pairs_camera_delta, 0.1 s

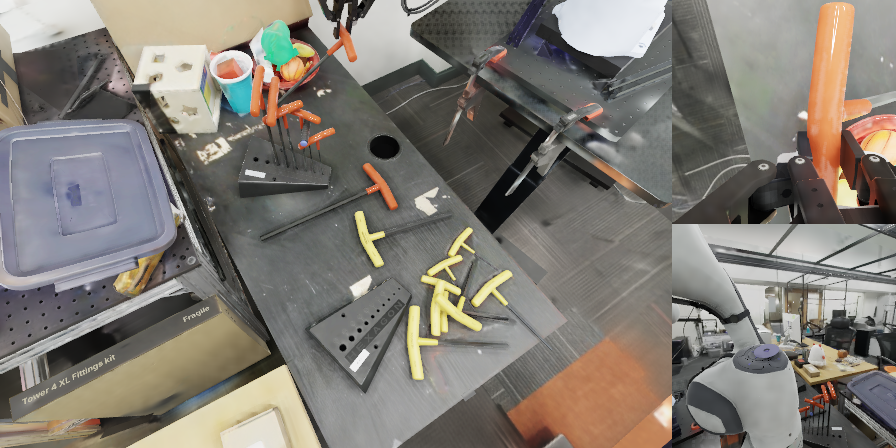R 13 -428 808, -10 58 81, -94 21 -27, 23. Camera 706, 0 -45 -89

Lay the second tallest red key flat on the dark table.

position x=+26 y=+35 z=+74 rotation rx=+1.8 ry=+5.6 rz=-2.8 grip=-23
